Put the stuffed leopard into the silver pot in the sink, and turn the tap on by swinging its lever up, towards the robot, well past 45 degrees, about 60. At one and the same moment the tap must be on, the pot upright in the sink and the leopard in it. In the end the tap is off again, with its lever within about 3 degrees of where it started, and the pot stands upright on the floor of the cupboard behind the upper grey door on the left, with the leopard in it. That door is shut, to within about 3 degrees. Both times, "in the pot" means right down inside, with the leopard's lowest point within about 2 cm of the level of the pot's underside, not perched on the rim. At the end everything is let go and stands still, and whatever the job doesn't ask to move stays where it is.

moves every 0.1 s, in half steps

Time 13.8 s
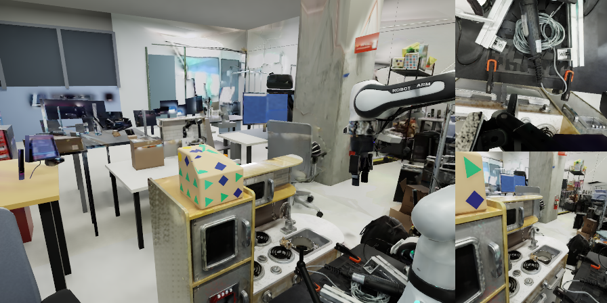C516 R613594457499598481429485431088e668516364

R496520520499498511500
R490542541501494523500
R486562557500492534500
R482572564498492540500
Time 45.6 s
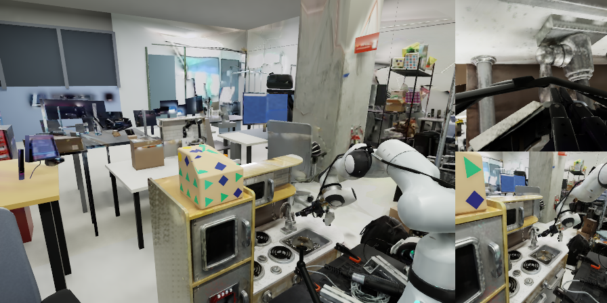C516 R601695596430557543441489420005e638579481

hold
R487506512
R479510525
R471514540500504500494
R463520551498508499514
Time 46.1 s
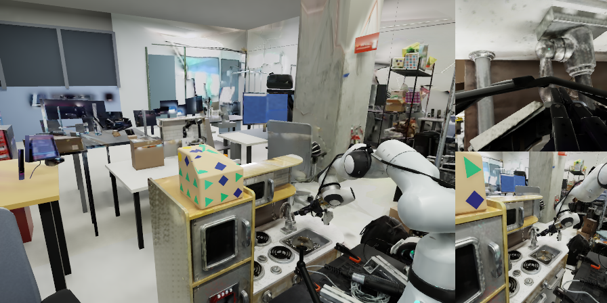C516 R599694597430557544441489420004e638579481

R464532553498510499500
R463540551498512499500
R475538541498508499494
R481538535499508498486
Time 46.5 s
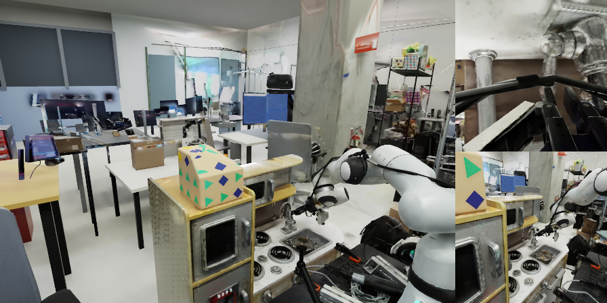C516 R594696602433557546437488423013e634586481

R487534533500508500488
R489534531500506500500
R487534527500506500500
R488530522
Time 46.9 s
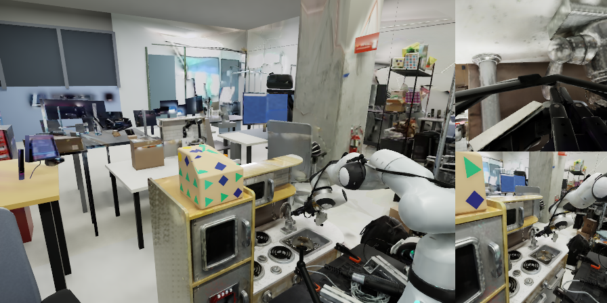C516 R594698604434557548435489425006e633591480

R487530521
R487528521
R487528521499504498500
R487532519
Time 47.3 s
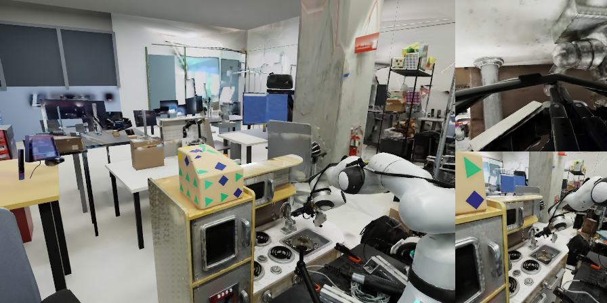C516 R593700606434557550434488426006e633595480

R488528514
R489524512
R490520509
R492518507
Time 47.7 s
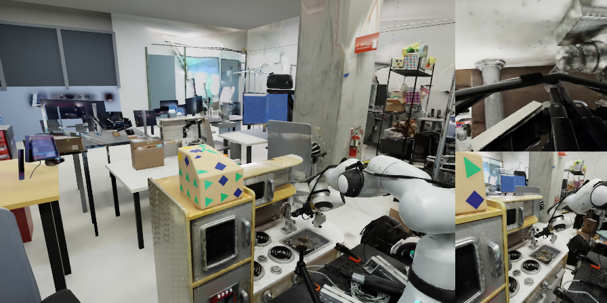C516 R593701607435556550433489426006e632598479

R491518505
R491518505
R491518505
R490518503
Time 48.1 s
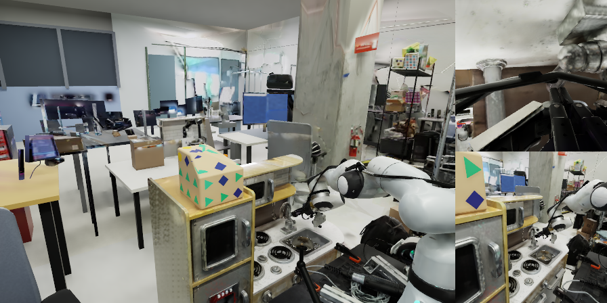C516 R593702607435557550433488427006e632599479

R490516501
R492518500
R493518498
R493518498
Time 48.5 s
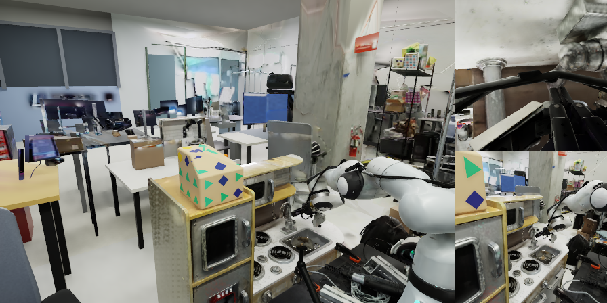C516 R592701608435557550433488427006e632599479

R512496484
R529476472
R542452447493500496500
R553428427486500496500
R538406407475502493500
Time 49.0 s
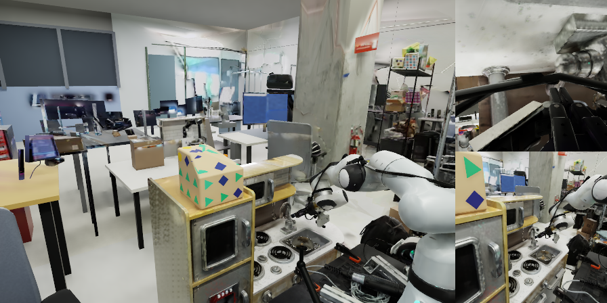C516 R597702604437560549433488427006e634592480

R516392388464502490500
R500396377456502486507
R494406370450504482507
R494422387459504483505
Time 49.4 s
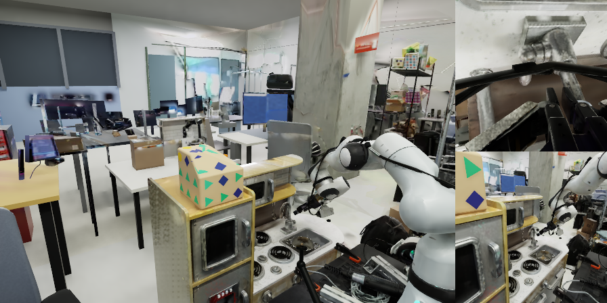C516 R598690591441572536431478431013e631569479

R495430389464506484500
R496434390466506485500
R497434388464506484500
R491430388468508485509
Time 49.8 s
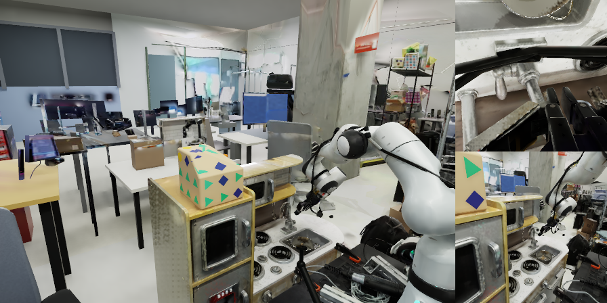C516 R596684578448582525427473437013e625555473

R484426388473508485509
R480424387475508487507
R489436409480506489500
R488438412484506490506
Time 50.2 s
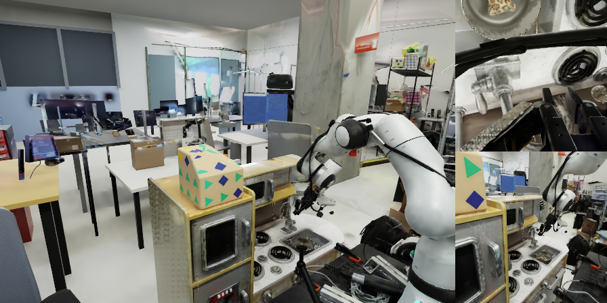C516 R591677566455588516424471442022e619545467

R487438410486506490506
R483436403486506490505
R485442417489506491500
R480440416491506492506
